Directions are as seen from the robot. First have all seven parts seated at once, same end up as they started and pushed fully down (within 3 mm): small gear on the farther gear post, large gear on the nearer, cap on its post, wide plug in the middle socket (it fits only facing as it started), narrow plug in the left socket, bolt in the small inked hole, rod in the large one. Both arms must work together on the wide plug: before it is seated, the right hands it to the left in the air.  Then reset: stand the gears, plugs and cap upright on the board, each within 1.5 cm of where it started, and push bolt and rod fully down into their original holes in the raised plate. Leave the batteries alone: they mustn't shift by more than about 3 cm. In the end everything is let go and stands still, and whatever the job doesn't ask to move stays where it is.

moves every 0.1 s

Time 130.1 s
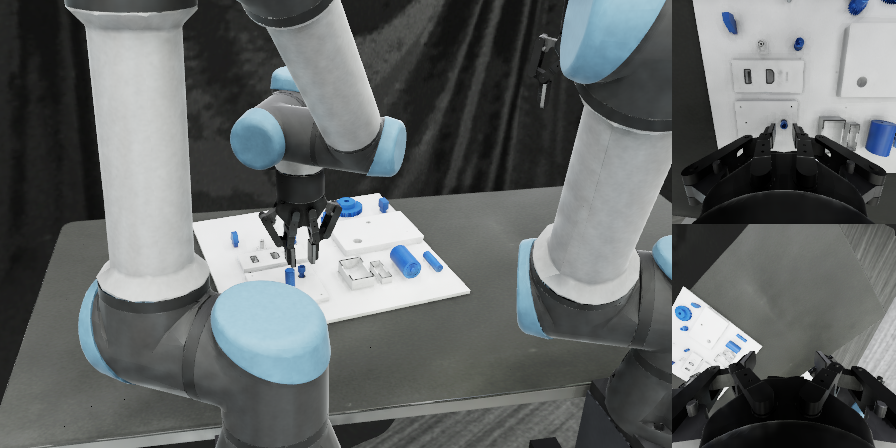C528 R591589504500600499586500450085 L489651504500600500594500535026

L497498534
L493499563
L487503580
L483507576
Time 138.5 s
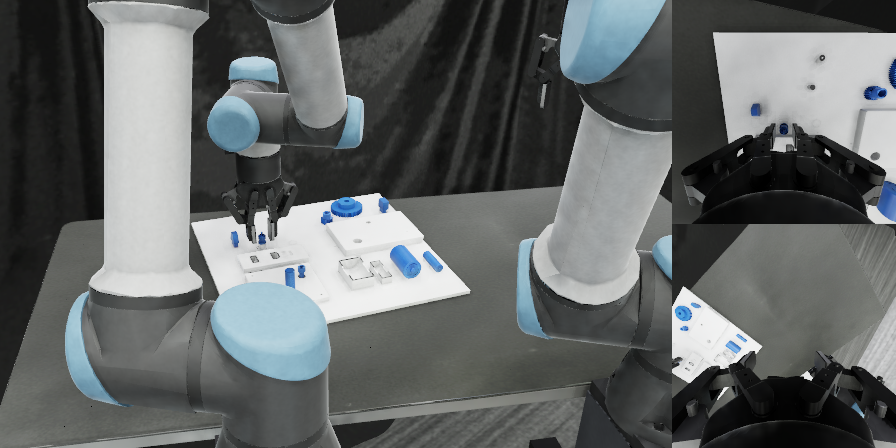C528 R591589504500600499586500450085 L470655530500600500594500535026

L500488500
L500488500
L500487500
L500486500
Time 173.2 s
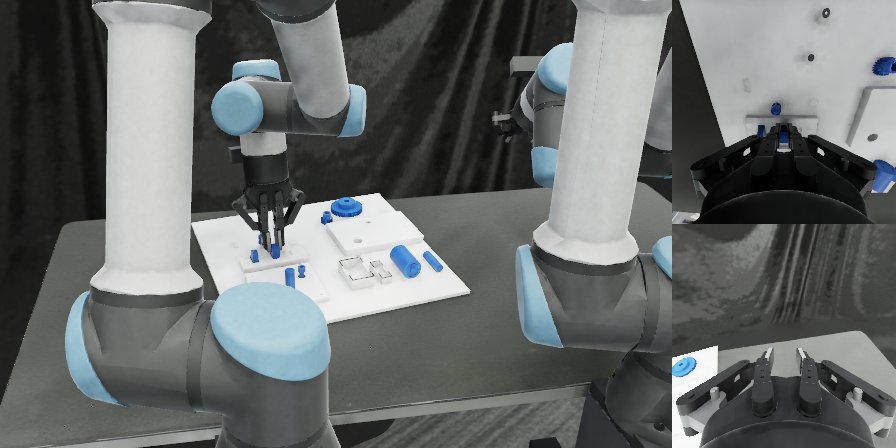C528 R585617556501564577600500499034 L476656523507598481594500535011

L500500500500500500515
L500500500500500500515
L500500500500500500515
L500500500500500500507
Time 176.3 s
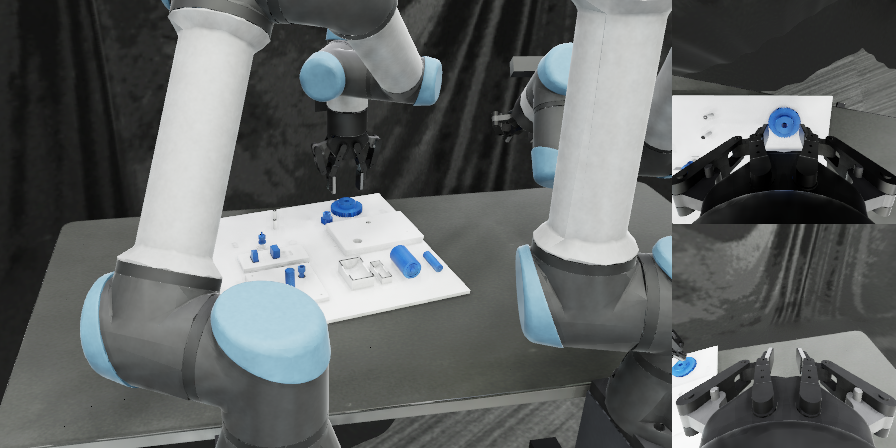C528 R585617556501564577600500499034 L508650568500600500594500535046

L500502500
L500502499
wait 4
L500505499
L501509499
L501512499
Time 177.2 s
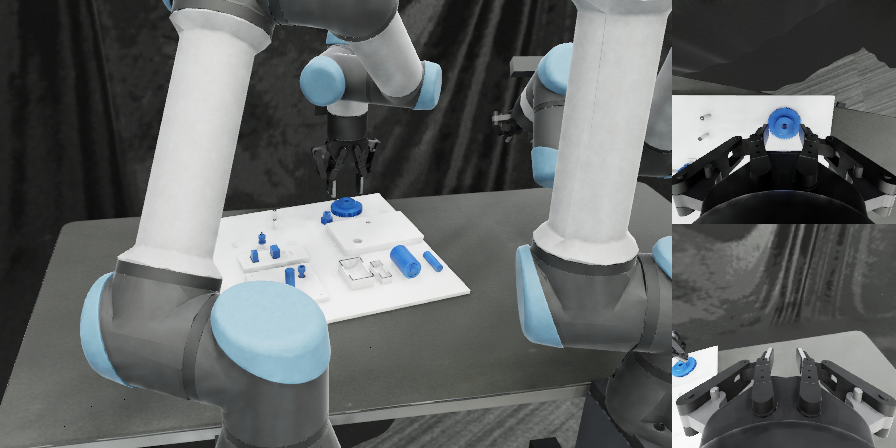C528 R585617556501564577600500499034 L508652568500600500594500535046

L501511500
L501508499
L501506499
L501505499
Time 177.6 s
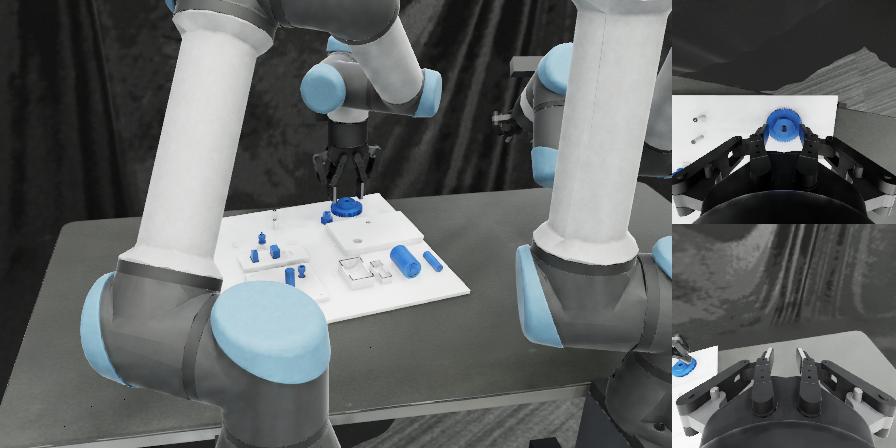C528 R585617556501564577600500499034 L508655568500600500594500535046

L500506500
L500506500
L500504500500500500492
L500501500500500500492
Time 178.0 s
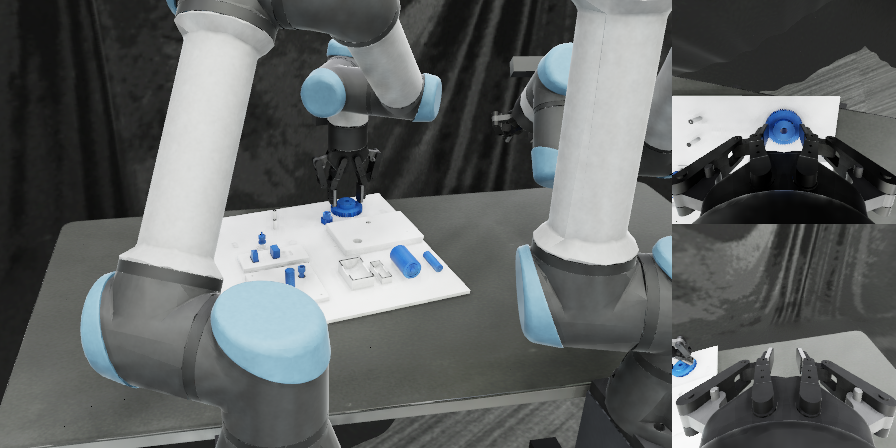C528 R585617556501564577600500499034 L508657568500600500594500535046

L500500500500500500492
hold
hold
hold
L500500500500500500462
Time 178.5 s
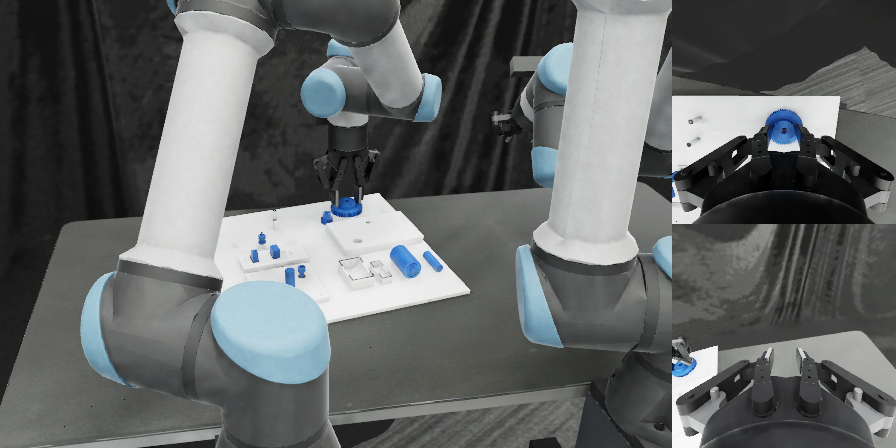C528 R585617556501564577600500499034 L508657568500600500594500535038

L500499500500500500462
L500499500500500500463
L500500500500500500469
L500499500500500500469
L500499500500500500469
L500494500
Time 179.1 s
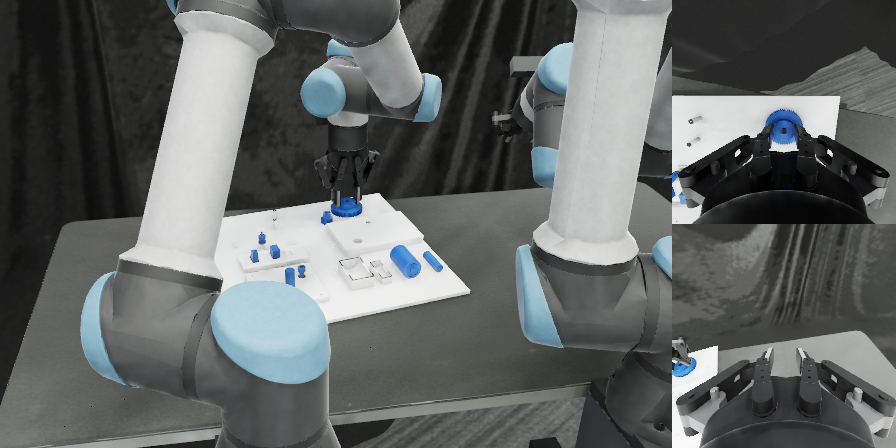C528 R585617556501564577600500499034 L508656568500600500594500535031

L500488500
L500488500
L500486501
L501484501
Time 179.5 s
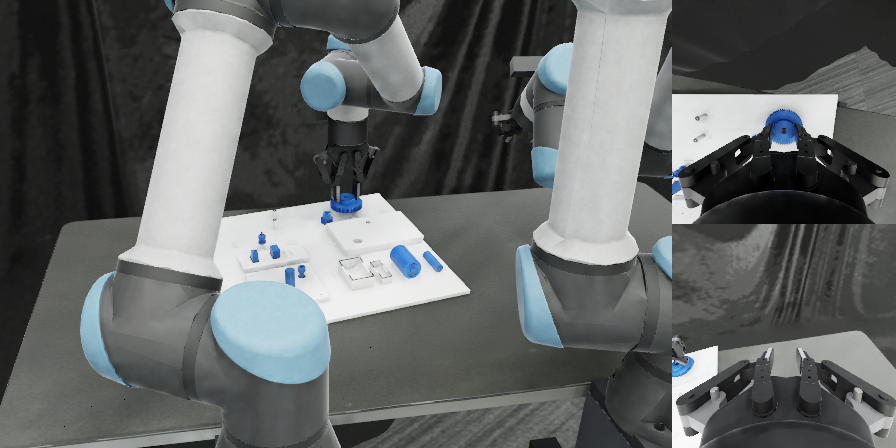C528 R585617556501564577600500499034 L508653567500600499594501535031

L501486501
L501492502
L500496502
L500496502
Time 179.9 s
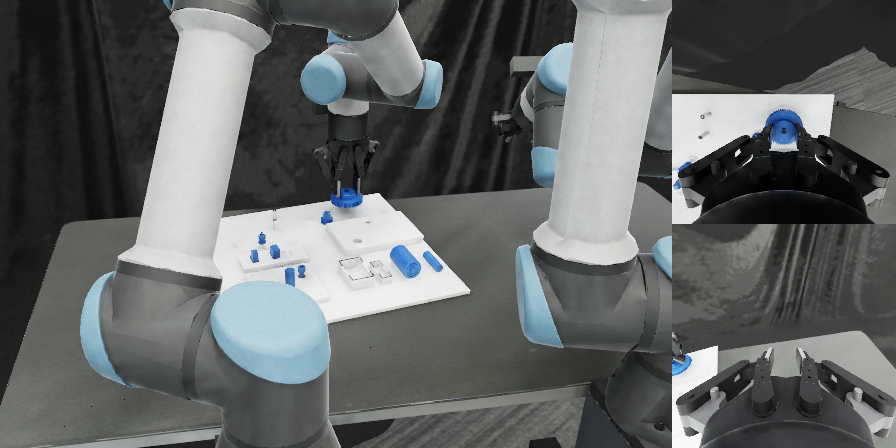C528 R585617556501564577600500499034 L508651568500600499594501535031

L500497501
L500497501
L500498501
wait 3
L477499491
L429499467
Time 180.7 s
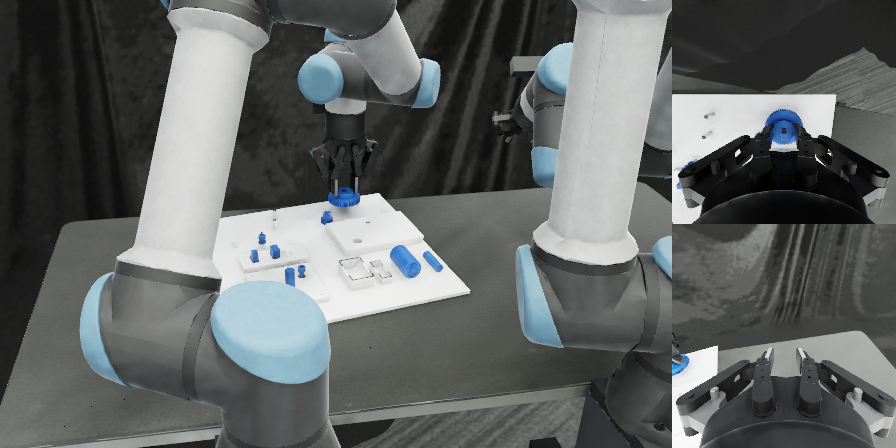C528 R585617556501564577600500499034 L503650566500600500594500535031

L390501441
L401501441
L448501466
L486500490
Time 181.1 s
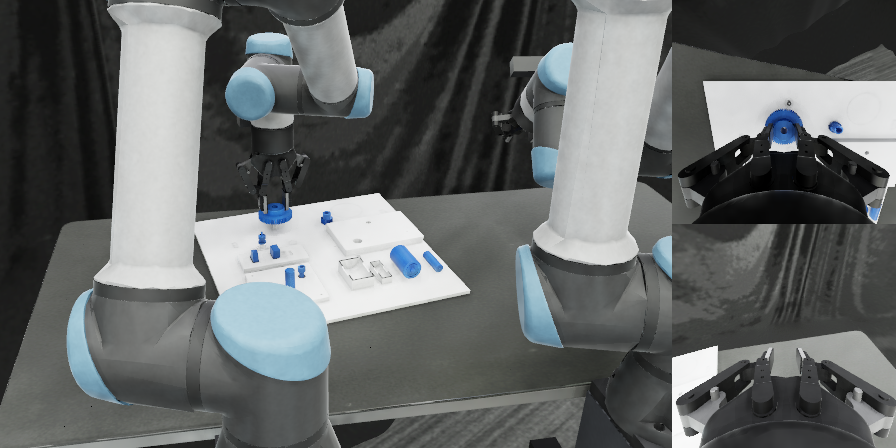C528 R585617556501564577600500499034 L475650549500600500594500535031

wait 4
L500502500
L500503499
L500503499
L500503499
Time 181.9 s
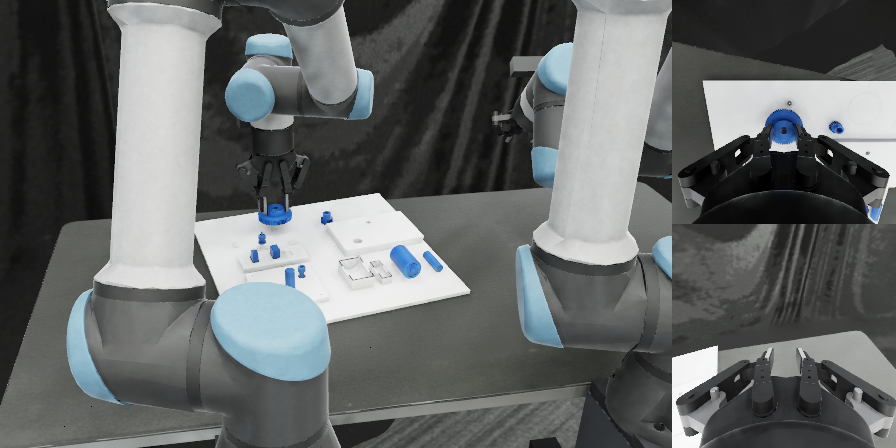C528 R585617556501564577600500499034 L475651549500600500594500535031

L500503500
L500504499
L500505499
L500505499
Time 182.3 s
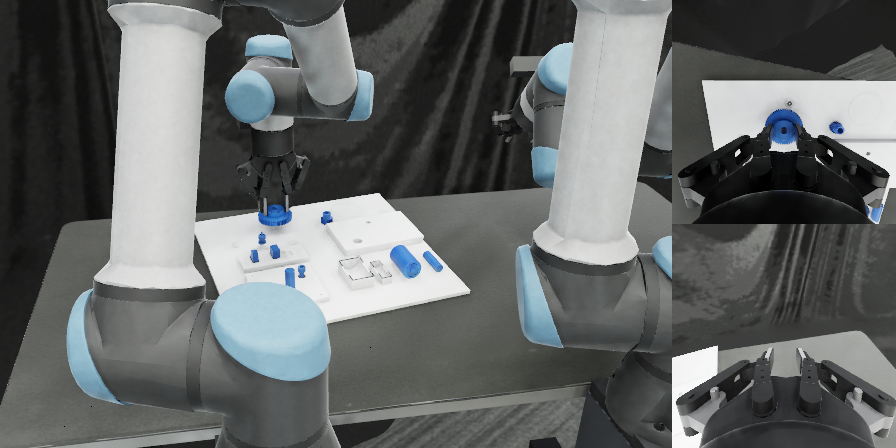C528 R585617556501564577600500499034 L475651549500600500594500535031

L500505500
L500504499
L500505499
L500505499
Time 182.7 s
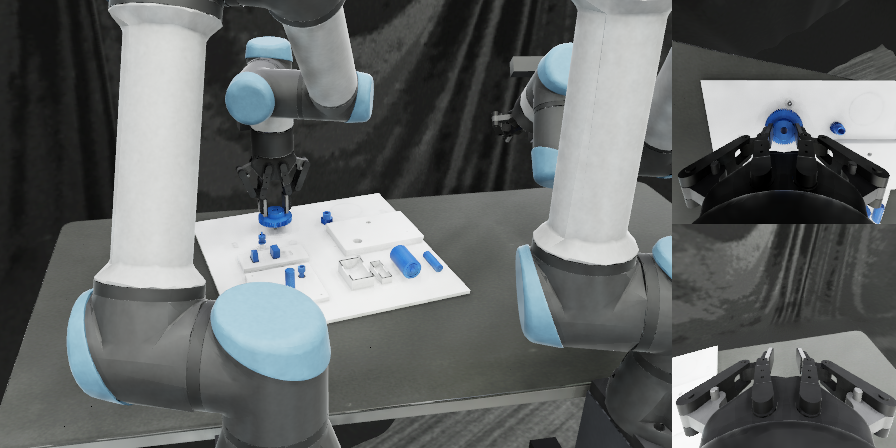C528 R585617556501564577600500499034 L475652549500600500594500535031

L500504500
L500503500
L500503500
L500503500
L500502500
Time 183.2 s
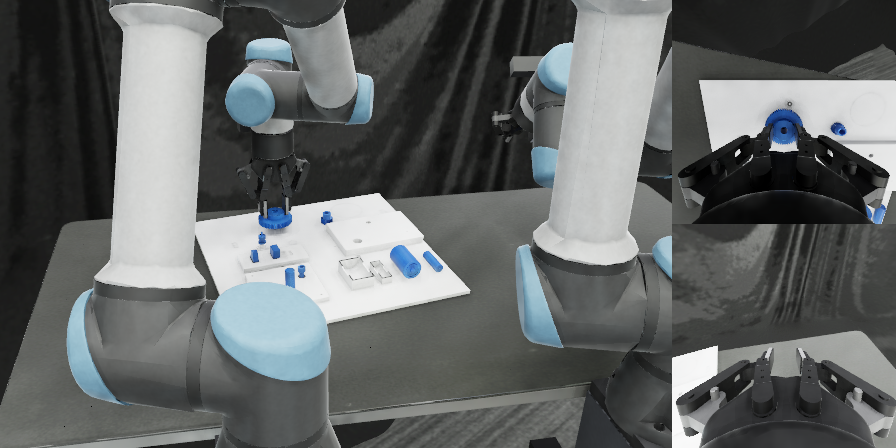C528 R585617556501564577600500499034 L475653549500600500594500535031

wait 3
L500501500
L500502500
L500504500
L500505500
L500506499
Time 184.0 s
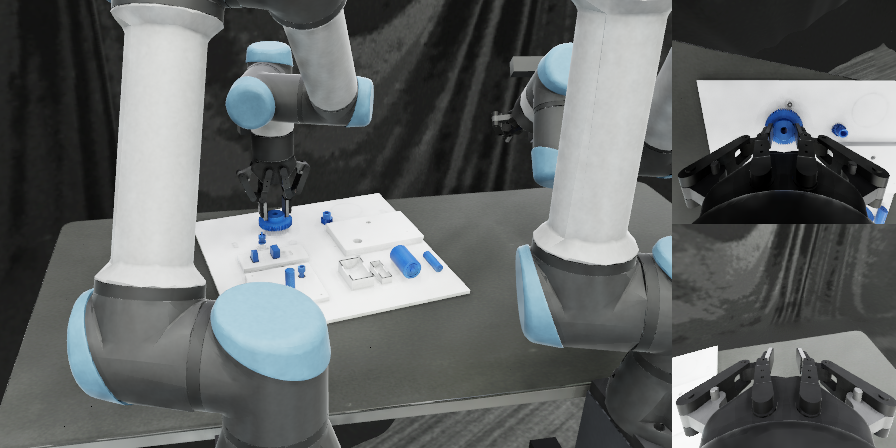C528 R585617556501564577600500499034 L475654549500600500594500535031

L500506499
L500506499
L500506499
L500504499
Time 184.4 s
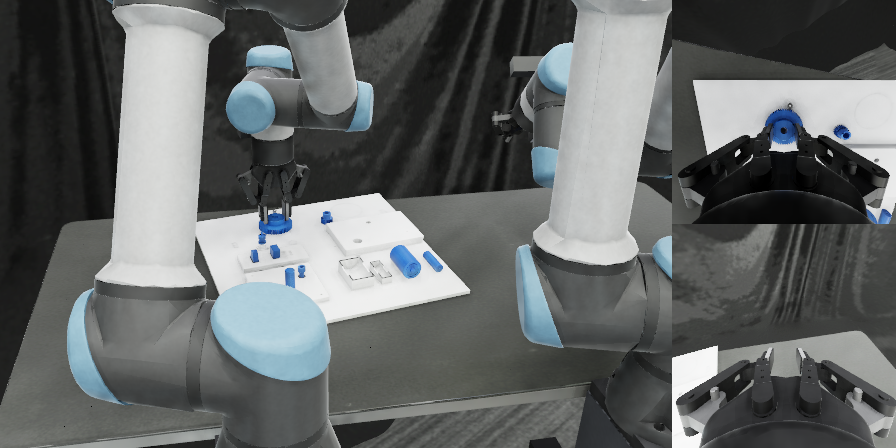C528 R585617556501564577600500499034 L475656549500600500594500535031

L500503499
L500501499500500500515
L500501499500500500515
L500501499500500500515
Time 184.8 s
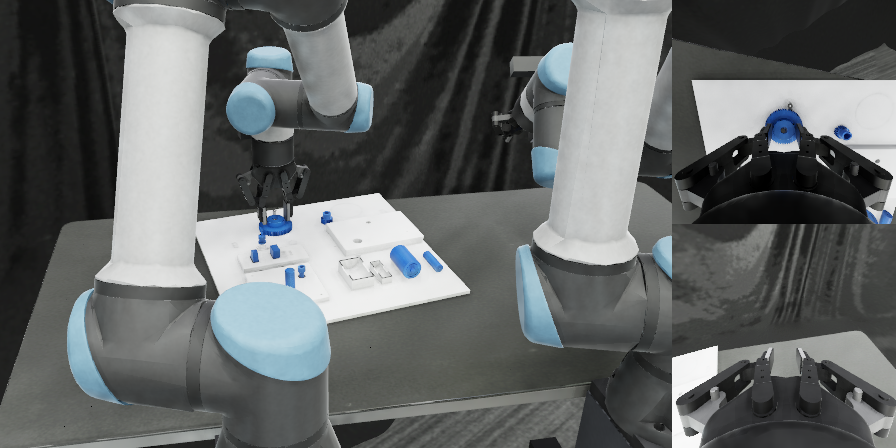C528 R585617556501564577600500499034 L475656549500600500594500535036

L500501499500500500510
hold
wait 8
L500494500500500500490
L500488500500500500490
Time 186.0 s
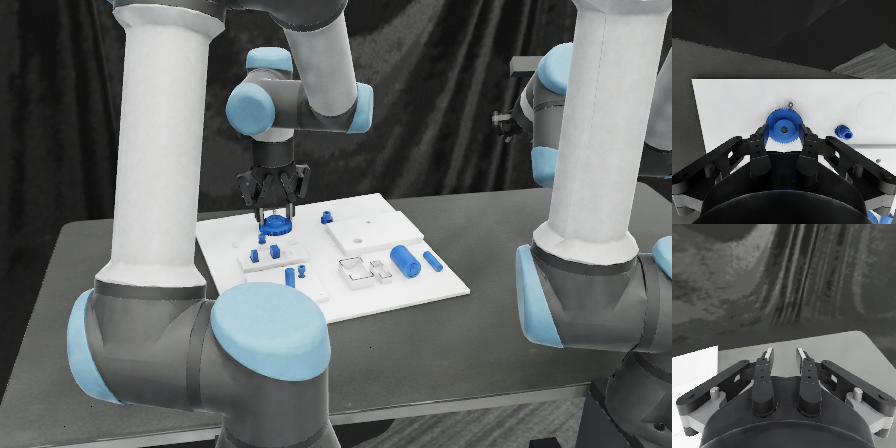C528 R585617556501564577600500499034 L475656549500600500594500535041

L500484500500500500483
L500484501500500500491
L500489502500500500492
L500493502
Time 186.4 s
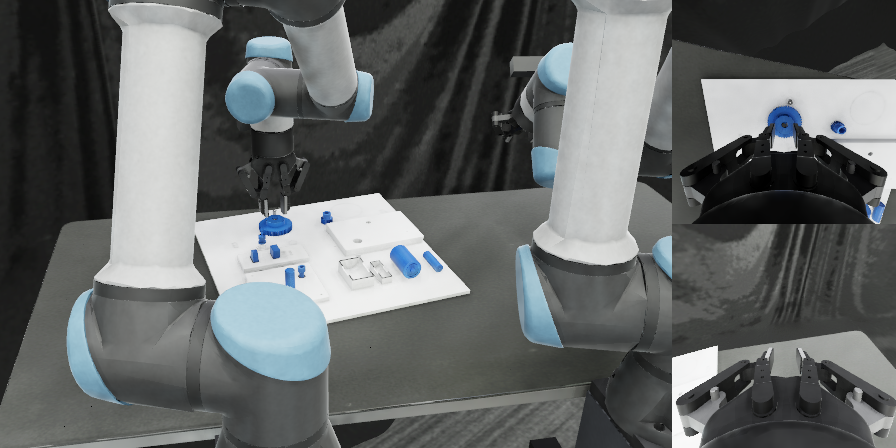C528 R585617556501564577600500499034 L475652548500600499594501535028

L500497502
L500497501
L500497501
L500498501
hold
